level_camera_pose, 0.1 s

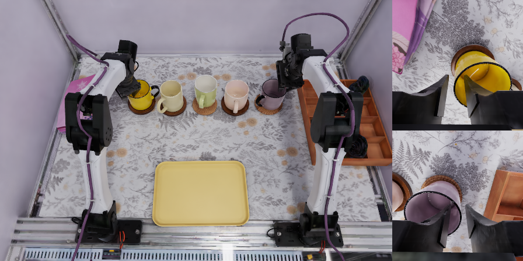R 311 873 698, -6 89 46, 99 1 11, 29. L -271 873 672, -29 89 36, 78 0 63, 29. Camera 954, -2 86 51, 100 2 0
R578718425494589546599501511029 L432718418471589536578500563029

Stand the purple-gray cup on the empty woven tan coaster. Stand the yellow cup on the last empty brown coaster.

R578715424495589545599500511029 L432714417471589535578501563030
